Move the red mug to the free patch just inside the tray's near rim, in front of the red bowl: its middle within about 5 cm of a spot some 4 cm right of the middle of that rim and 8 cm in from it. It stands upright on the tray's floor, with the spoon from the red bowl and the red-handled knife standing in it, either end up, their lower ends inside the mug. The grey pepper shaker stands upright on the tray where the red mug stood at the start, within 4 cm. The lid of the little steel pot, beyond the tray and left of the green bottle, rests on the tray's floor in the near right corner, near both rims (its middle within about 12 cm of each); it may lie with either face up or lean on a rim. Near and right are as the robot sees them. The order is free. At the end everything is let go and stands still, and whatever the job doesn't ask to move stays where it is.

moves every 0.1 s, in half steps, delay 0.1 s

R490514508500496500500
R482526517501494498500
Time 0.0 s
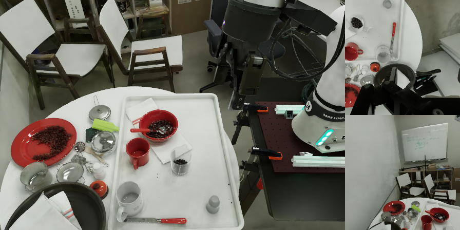C548 R525585336484596479514481403084e647508391

R462552533501486498500
R446574548501480498500
R424604568502474497492
R411624581503470495492
R400636586506466494489
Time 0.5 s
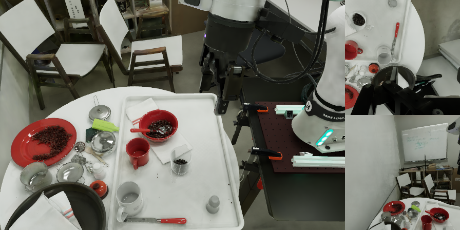C548 R519595342488597477522480405079e638506390

R396640588506464494495
R393638586506464494492
R387634584506464494500
R385632583505464496493
R384632582503464495500
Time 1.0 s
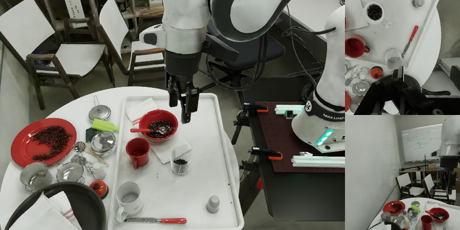C548 R503621358497598479541482411067e611505387

R382634581503464495493
R382634581502464494500
R380636580502464494492
R378636579500464496500
R378638579500464496492
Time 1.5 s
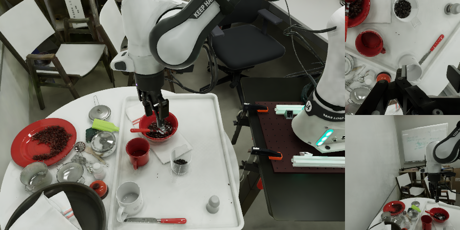C548 R487645374506598482558482421057e581514385

R380638580500464496500
R386634579502464494493
R391628578502464494500
R403612571502468494494
R410600563500470493500
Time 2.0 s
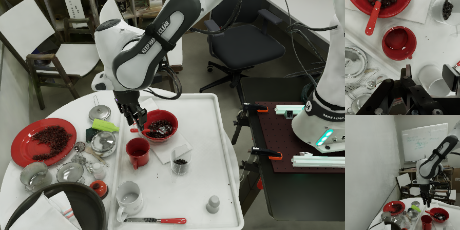C548 R469670388512598486573482434047e557534388

R425578552500476493500
R434562541499480494500
R446546532499482497500
R455536526499484497500
R468520517499488497500
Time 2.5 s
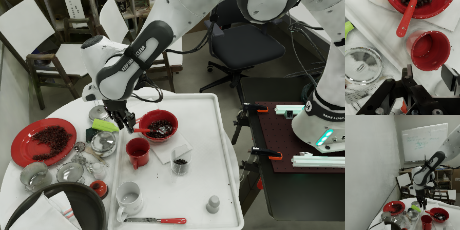C548 R458685397516598489580481443044e546551391

R479508510499492497500
R487498506
R492494505
R495492504
R497492505
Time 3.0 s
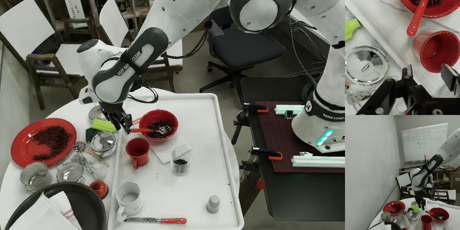C548 R456687398516598490581481445044e544556391

R498494503
R498498503
hold
hold
hold
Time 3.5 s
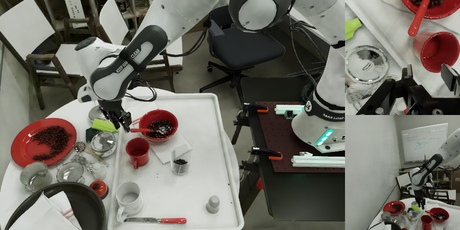C548 R455686399517598489582480446044e544556392

hold
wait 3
R508528495
R515558491
R521586490
R519602488
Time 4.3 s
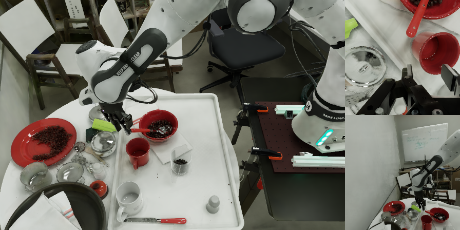C548 R457690398519598489582478447044e543558392

R514598490
R508584491
R502560494
R495542497501502506500
R489522498500502507500
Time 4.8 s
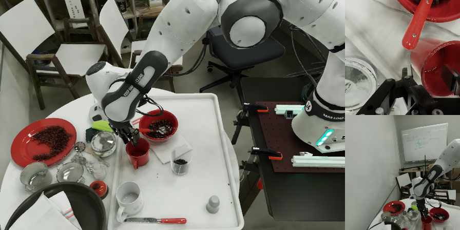C548 R461706396520597489582477447044e541566392

R488512500500502507500
R488504500500502504500
R488502500
R490504501
R493504500
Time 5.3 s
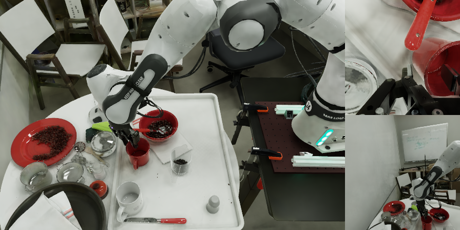C548 R460707396519598489582478447044e540568392

R496504500
R496504500
R496502500
hold
hold
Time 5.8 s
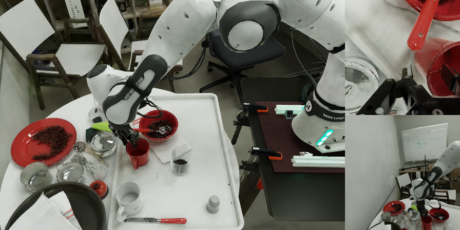C548 R460708396518598489582479447044e540568392

hold
hold
hold
hold
R500500500500500500460
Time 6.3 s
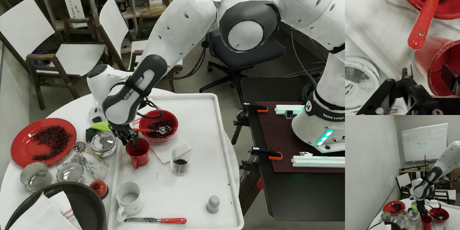C548 R460708396518598489582479446044e540568392

R502500501500500500460
R502500501500500500460
R502500501500500500468
R501500498500500500477
R501500498500500500487
